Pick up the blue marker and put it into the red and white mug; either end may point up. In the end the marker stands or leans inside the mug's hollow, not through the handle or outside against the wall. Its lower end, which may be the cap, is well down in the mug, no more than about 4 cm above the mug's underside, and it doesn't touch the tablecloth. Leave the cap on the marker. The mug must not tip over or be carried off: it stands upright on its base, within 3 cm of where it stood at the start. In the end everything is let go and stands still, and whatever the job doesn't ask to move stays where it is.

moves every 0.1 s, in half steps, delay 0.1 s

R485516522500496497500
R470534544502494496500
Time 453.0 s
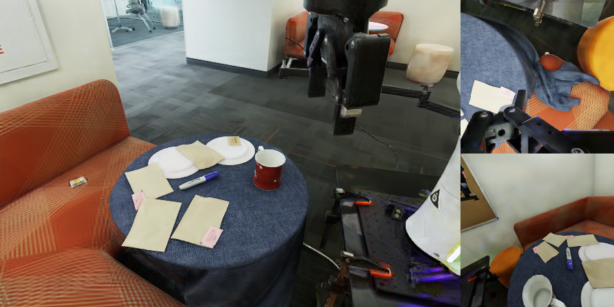C534 R530540328510599505505504400088e640461349

R445560582502488493500
R424582609502484490500
R411596624502480487500
R405602627502480485500
R402602627502478485500
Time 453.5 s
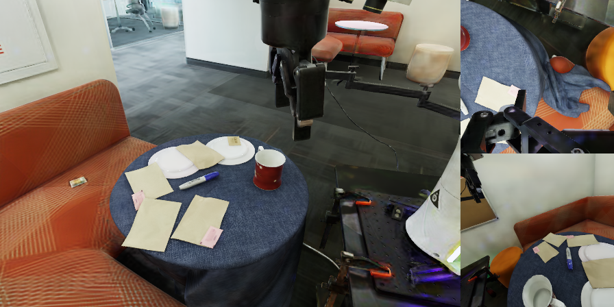C534 R522551343514599507512505401088e629460350

R398598622503478486500
R395596622502478487500
R394594621502478487500
R395596622502478487500
R394598624503478486500
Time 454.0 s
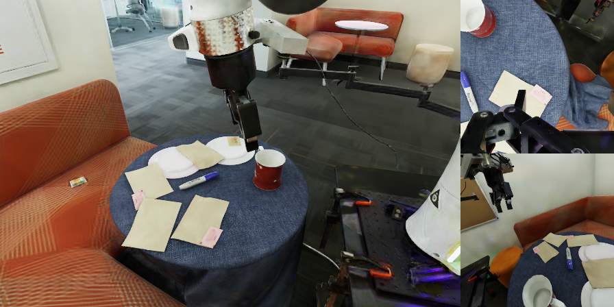C534 R507570366522597510525505403088e604460354

R394602624503478486500
R393606622503478486500
R394608621502478487500
R394612621502478487500
R397614621502478487500
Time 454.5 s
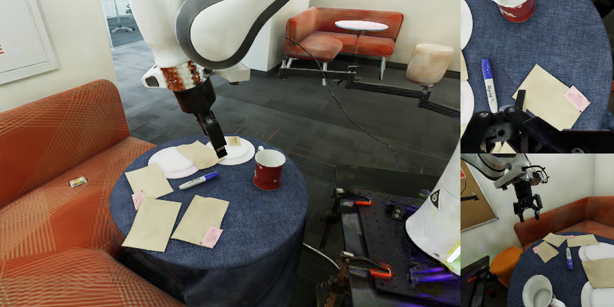C534 R493589387529595515537503407088e579470362

R397618621502478487500
R398624617502478487500
R401630614505478487500
R413628598503482489500
R425622581503484492500
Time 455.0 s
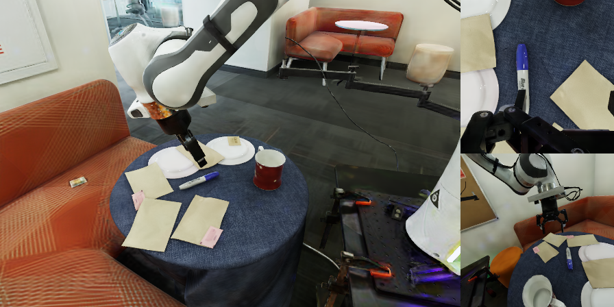C534 R479612407534592519548500412088e558489370

R443596556502490493500
R458572540502492496500
R468536527
R475510520
R480494516
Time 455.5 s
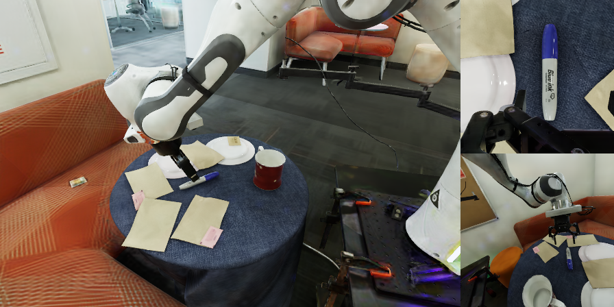C534 R473629414536591521552499415088e548506374

R487488515
R491488514
R495492513
R497494511
R498498507
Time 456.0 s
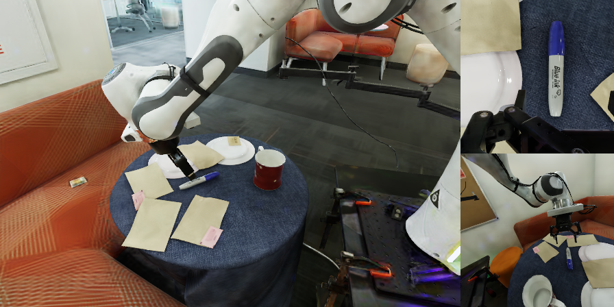C534 R471629415536591522553499415088e547507374

hold
hold
hold
hold
hold
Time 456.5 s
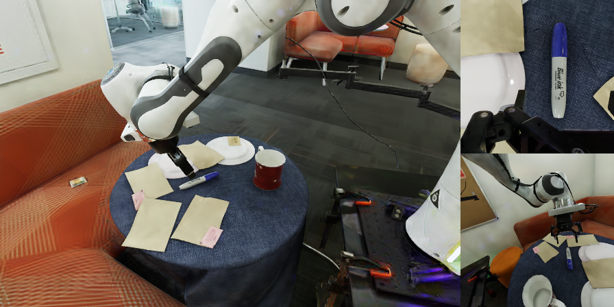C534 R471629416536590522554499416088e547508374

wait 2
R501516499500502500490
R501534499500504500490
R501554499501504501483
R500570500501506501491
R496568501501506504483
R489560502503506506491
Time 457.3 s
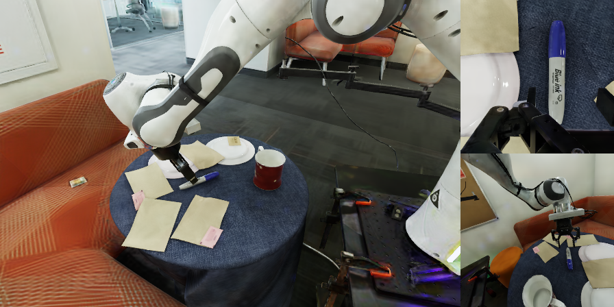C534 R473635416539590522553497415068e546511375

R487542504501504507484
R486528505501504507491
R486516505503504509487
R486512505503504509493
R487510504503504509491
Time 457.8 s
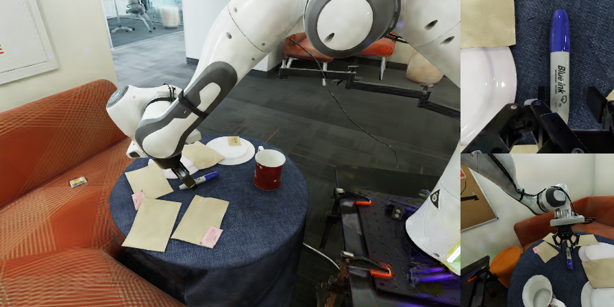C534 R473641416539590521553497415048e544515375

R489510502503504506500
R489510502503504506492
R489510502503504506500
R491508503503504506492
R494506503
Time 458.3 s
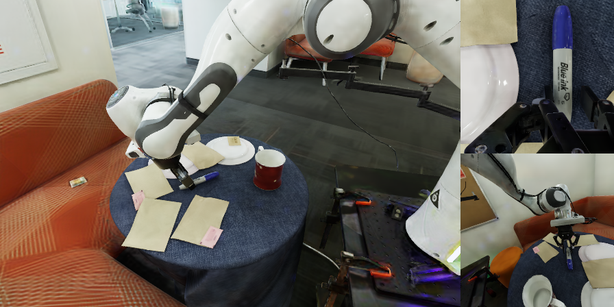C534 R472642416538590521552499415036e544516375

hold
hold
hold
hold
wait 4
R500498497500500500467
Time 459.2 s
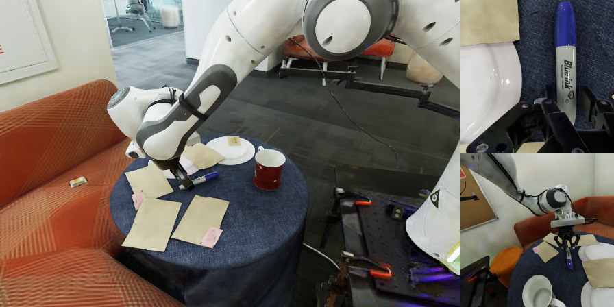C534 R471642416537591522551500414033e544516375

R500498497500500500467
R500498497500500500470
R501498499500500500480
R501498499500500500480
R501498499500500500480
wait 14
R504478499
R504456499
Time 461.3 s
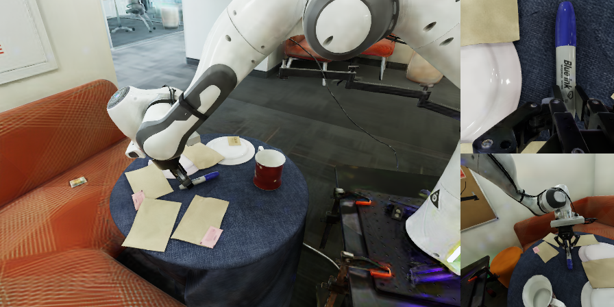C534 R471642416536590522551500414020e545515375

R514416500492504518490
R524384499485510536490
R550362500477514552490
R575350501473516558490
R601352496471514563490
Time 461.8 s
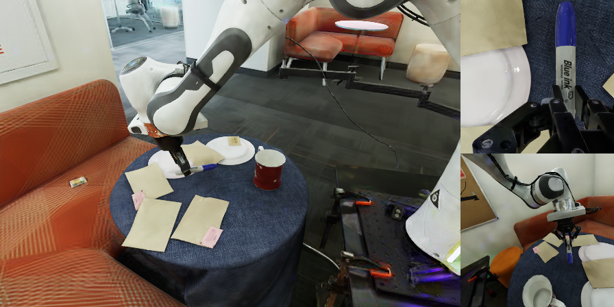C534 R470628418520597515546505411020e553499377

R616362490471512563490
R631376485472510561490
R632386486475510561490
R622402490480506557490
R602426495490504545490
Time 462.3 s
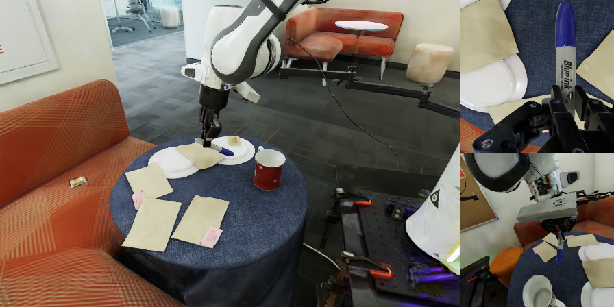C534 R486605419479598495531502405020e582472378

R592438499493502539490
R567452498497500532490
R568456499493500537490
R551462502495498532490
R569458504490500542490
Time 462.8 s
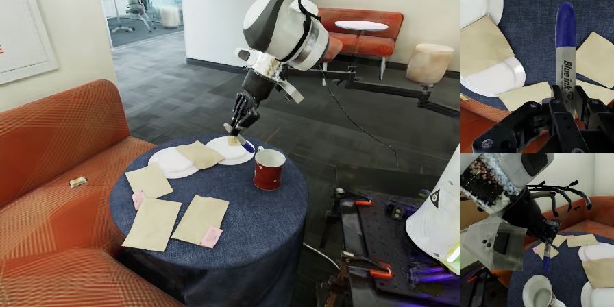C534 R505596420455589491522502403020e598463369

R572462501487500548490
R578466504487500553490
R563472506493498542490
R541476506496496531490
R508476500499492520490
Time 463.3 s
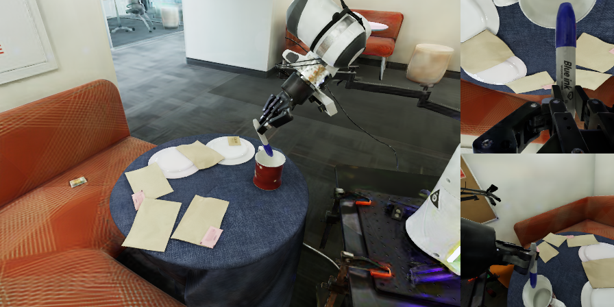C534 R523595421436576488516498401020e606460364

R485474498502490514490
R473472498504490513490
R470474500504490510490
R472476499504490510490
R472478499504490510490
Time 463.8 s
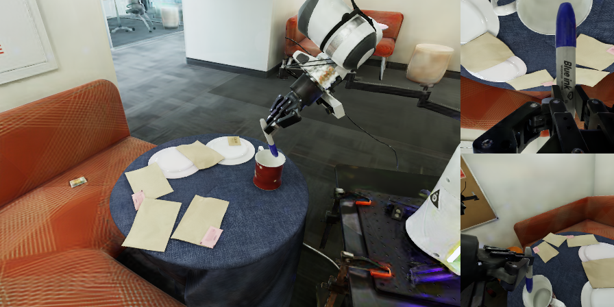C534 R526595421433573488516498401020e608460362

R474480502503492509490
R480486505501496507490
R486492508
R493498507
R498502504
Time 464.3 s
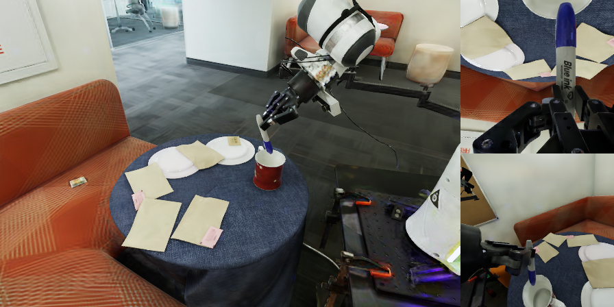C534 R522592420430571486520500402020e608460362

R500506503
R500506500
R500506500
R500506500
R500506500
hold
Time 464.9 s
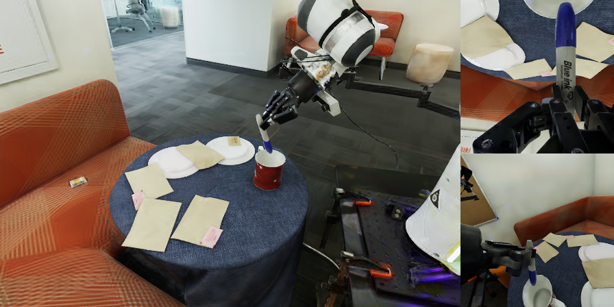C534 R522592421430570486519499402020e608460362

hold
hold
hold
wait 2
R503518503
R506536503
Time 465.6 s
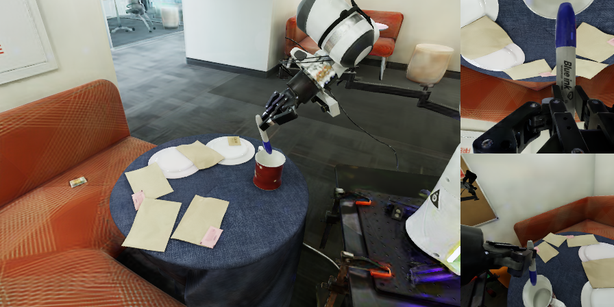C534 R522592421430570486519499402020e607460364

R510560505
R512580507
R514592512
R514600515
R512592513
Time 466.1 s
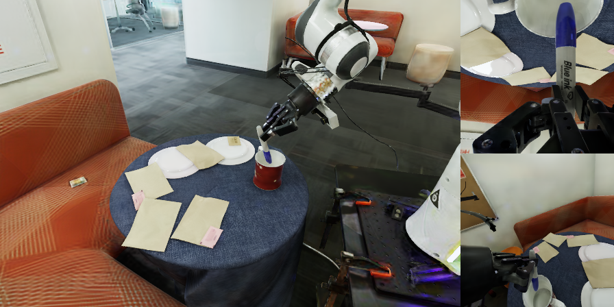C534 R523602420429569485520499402020e604462371

R511582515
R509564513503500494490
R508548512503500494490
R507534510503500494490
R507524510
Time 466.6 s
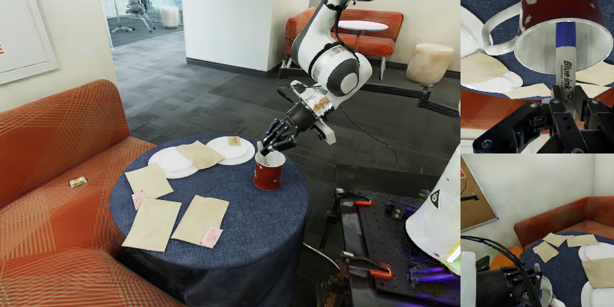C534 R524614421429569485520499402020e599467383

R507516507503502494490
R507510507503502494490
R508508506
R510506505
R508506503
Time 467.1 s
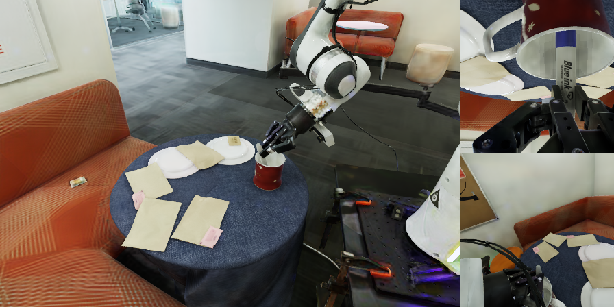C534 R524615422429569485519499402020e598468385

R507506502
R504504499
hold
hold
hold
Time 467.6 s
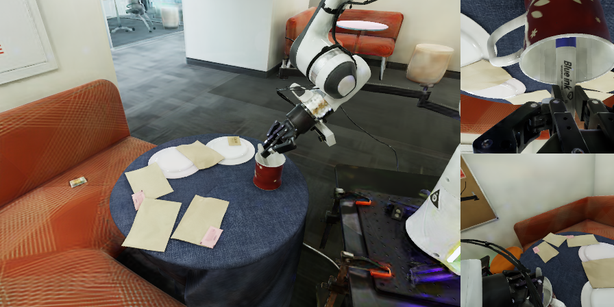C534 R525616422431571486519500402020e598468385

R500500497500500500540
R501498499500500500540
R503498500500500500540
R503496500500500500540
R508486500500500500540
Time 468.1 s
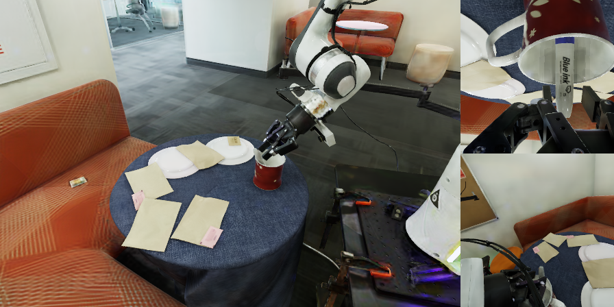C534 R525616422431571486519500402044e598468385

R514474500500498500539
R527452502500498500529
R538432503499498501519
R548412499497500500509
R553398495
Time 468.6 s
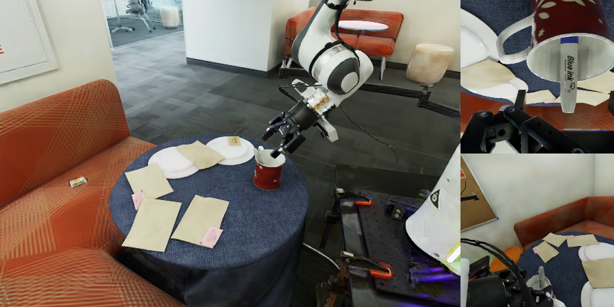C534 R528613425432572487519501402088e600466382

R550404489
R544416486496498504500
R533442480494498503500
R523464478494498503500
R518480478493498501500
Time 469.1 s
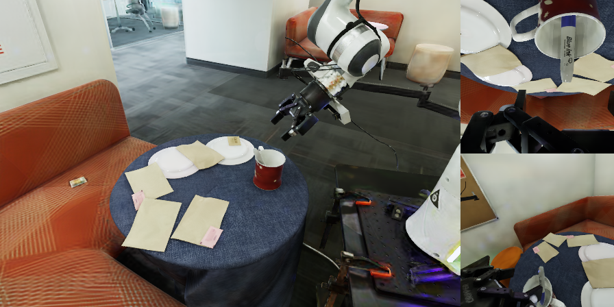C534 R534600427431572489519503402088e607461370

R513488479493498501500
R511490482491498503500
R509490483491498503500
R509490489493498501500
R507492493
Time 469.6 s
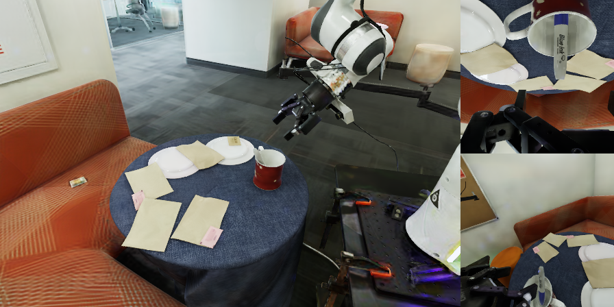C534 R535599425431571487519500402088e608460368

R503494497
R500496497
hold
hold
hold
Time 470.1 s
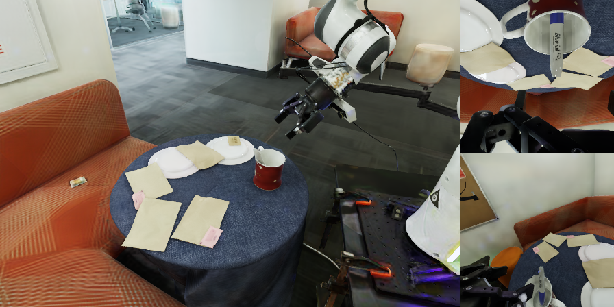C534 R536598424431570485520499402088e609460366

R497504500
hold
hold
hold
R500502503
R500502503
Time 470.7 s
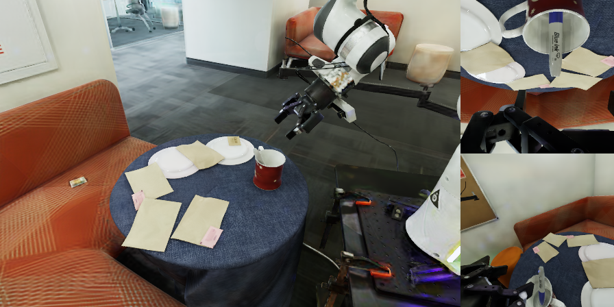C534 R536598424431570485520499402088e609460366

R500502503
hold
hold
hold
hold
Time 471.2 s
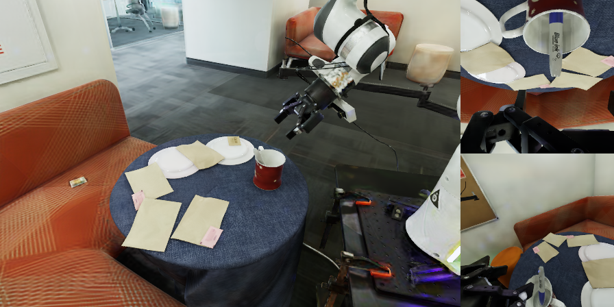C534 R536598424431570485520499402088e609460366

hold
hold
hold
hold
hold
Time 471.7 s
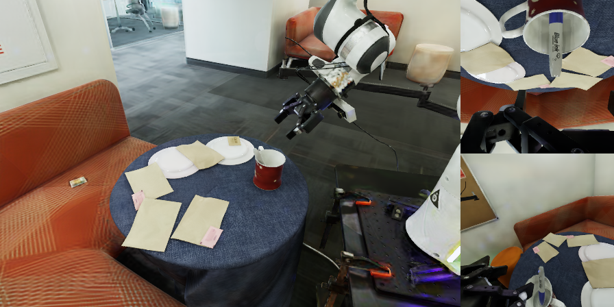C534 R536598424431570485520499402088e609460366

done
